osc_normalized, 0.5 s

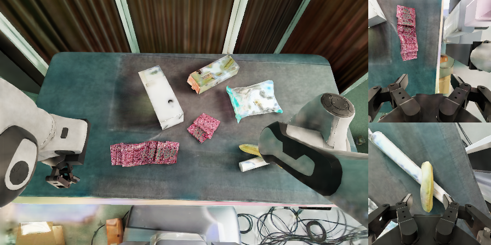R 414 -347 131, 0 1 -100, -86 51 1, 62. L 326 252 308, -3 -1 -100, -100 -2 3, 85. Camera 190 -27 856, 41 1 -91, 0 -100 0

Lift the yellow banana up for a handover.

[-0.003, -0.002, 0.000, 0.000, 0.000, 0.000, -0.46, 0.000, 0.000, 0.000, 0.000, 0.000, 0.000, -1.00]
